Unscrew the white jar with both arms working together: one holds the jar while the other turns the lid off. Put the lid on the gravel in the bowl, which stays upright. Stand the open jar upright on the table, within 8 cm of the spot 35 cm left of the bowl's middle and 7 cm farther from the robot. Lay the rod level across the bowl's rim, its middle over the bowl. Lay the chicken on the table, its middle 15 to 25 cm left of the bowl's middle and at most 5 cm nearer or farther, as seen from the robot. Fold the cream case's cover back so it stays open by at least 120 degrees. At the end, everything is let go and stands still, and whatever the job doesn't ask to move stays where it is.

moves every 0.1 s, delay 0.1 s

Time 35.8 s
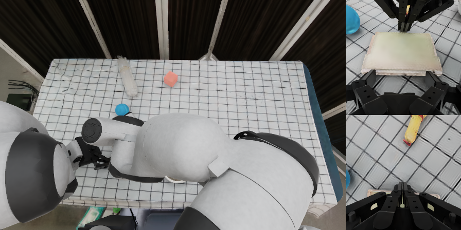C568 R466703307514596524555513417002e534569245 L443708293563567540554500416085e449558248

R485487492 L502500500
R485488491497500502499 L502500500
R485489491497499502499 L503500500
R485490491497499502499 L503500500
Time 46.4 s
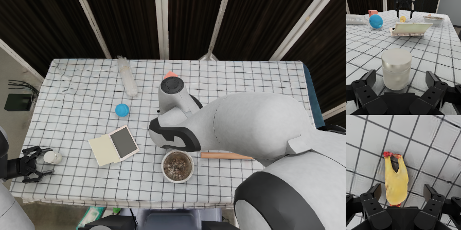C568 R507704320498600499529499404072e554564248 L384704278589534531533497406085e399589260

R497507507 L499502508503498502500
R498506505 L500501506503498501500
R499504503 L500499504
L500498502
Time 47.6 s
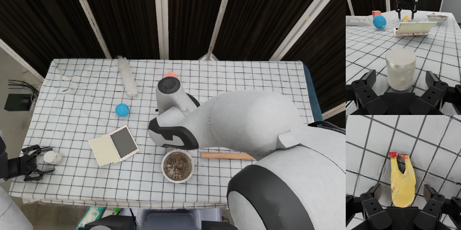C568 R506706322500600500528500404072e553566251 L384705280588534534536500407085e398588259

R501498499
R501498499
R501498498
R501498498
R501499498
R501499498
R501500497
R501500497
R501500498
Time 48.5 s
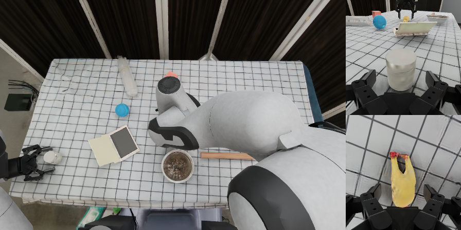C568 R506706322500600500528500404072e553565250 L384705280588534534536500407085e398588259

hold
hold
hold
hold
R500500500500500500460 L500501500499501500460
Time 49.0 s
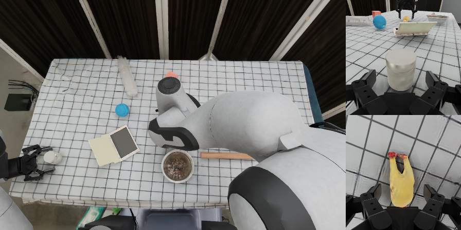C568 R506706322500600500528500404072e553565250 L384705280588534534536500407085e398588259

R500500500500500500460 L500501500499501500460
R500500500500500500460 L500501500499501500460
R500500500499500500460 L500501500499501500460
R500500500500500500460 L500501500499501500460
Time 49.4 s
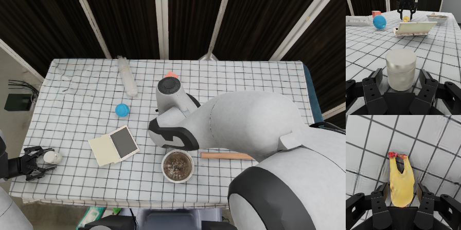C568 R506706322500600500528500404045e553565250 L384705280588534534536500407060e398588259

R500500500500500500460 L500501499499501500460
R500500500499500500469 L500501499499500500460
R500500500499500500471 L501501499499500500460
R500500500499500500471 L500501499499500500460
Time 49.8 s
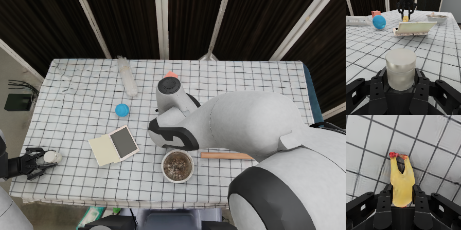C568 R506706322500600500528500404029e553565250 L384705281588534533535500406045e399588259

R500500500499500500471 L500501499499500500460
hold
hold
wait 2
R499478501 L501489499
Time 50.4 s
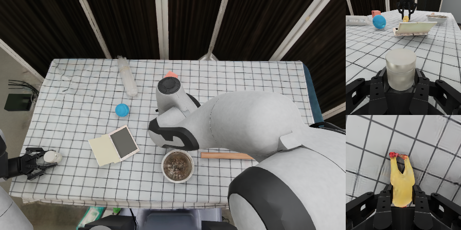C568 R506706322500600500528500404029e554565250 L384705281588534533536500407045e399588259

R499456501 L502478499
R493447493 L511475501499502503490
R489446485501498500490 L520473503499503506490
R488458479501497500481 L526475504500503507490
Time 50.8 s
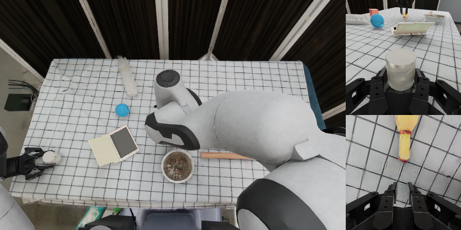C568 R505696322500600499527499404015e555561246 L384703280588537530533498406045e401587260

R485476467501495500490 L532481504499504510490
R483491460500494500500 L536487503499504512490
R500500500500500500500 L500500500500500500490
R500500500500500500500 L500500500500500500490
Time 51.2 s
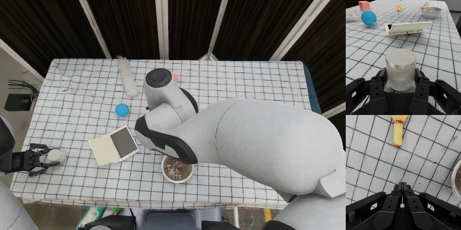C568 R499687315500600499531499405002e554555238 L390701281586546523526499404045e410580261

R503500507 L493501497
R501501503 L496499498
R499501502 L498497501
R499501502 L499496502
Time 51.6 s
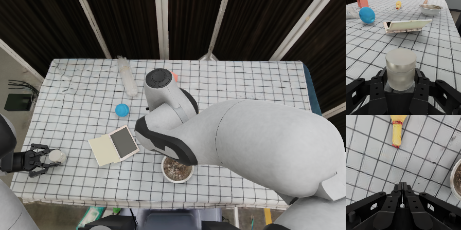C568 R500687315500600500530500405002e554555237 L390702281585547522526497404045e411579261

R499501502 L499496502
R513501507500501500540 L506495502502500501490
R527501513500501500540 L513494502502501503490
R534501516500501500540 L518493503501502505490
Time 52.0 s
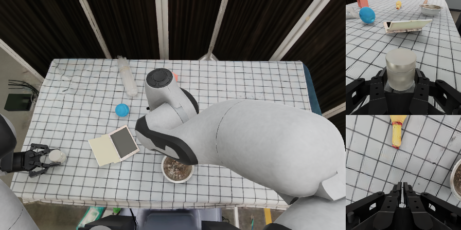C568 R501687316500600499529499404010e555555238 L390702281585547522526498404045e411579261

R541500518500502501540 L525492502501503507490
R543499518501502501540 L529490502501503508490
R540498515501501501540 L529489500501503507490
R540498514501501500532 L529488499501502508490
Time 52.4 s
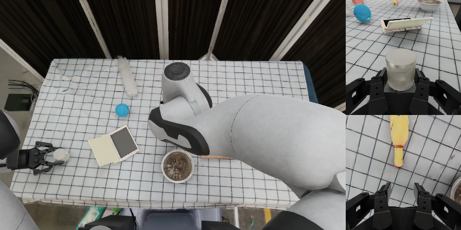C568 R513688321500600499526499404045e558555238 L394702282583553518522499403045e416576260

R538498513501501500524 L528489497501502508490
R536499512501501500515 L526489497500501507490
R526499508501501501506 L522489496500500505490
R522499507 L515490496501499503490
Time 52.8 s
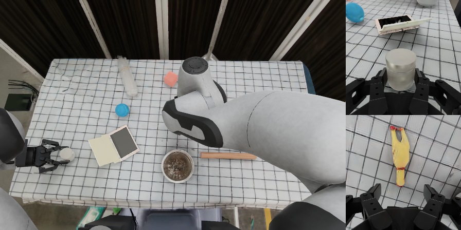C568 R525688326500600499524499403073e561555239 L400701283580559515518500402045e422570258

R518498506 L510492496
R517498507 L507493495
R516498507 L506494496
R514499506 L506494496
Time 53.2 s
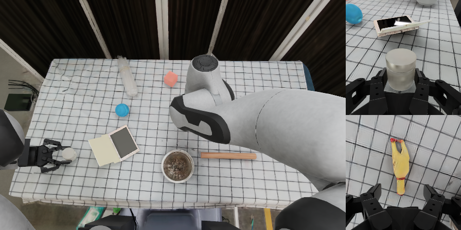C568 R531688327500600499524499403073e563555239 L402700283579560515518501402045e424568257

R512499506501500500500 L506494498
R510499506 L504496499
R510499506 L503497500
R510499506
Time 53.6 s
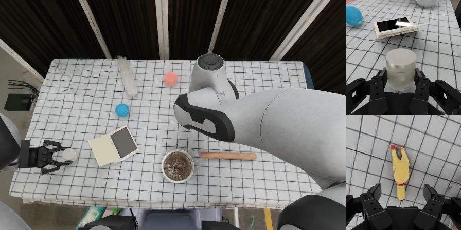C568 R534687328500600499523499403073e564555239 L403699282578560516519502402045e425566255

R509499505
R506499504 L498501500
R504499504 L498502500
R502499503 L498502500
